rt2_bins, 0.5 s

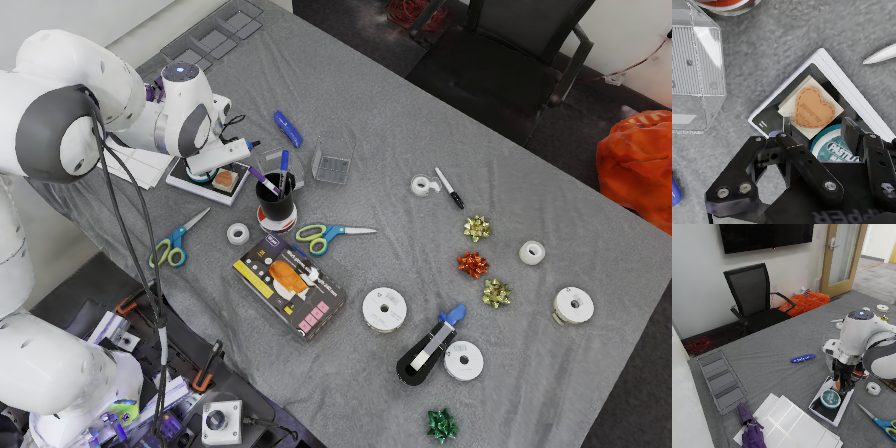R 506 211 55, 0 0 -100, -89 45 0, 56. Camera 193 -443 1052, 35 29 -89, 64 -77 0

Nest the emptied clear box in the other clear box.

0 128 128 157 128 128 128 92
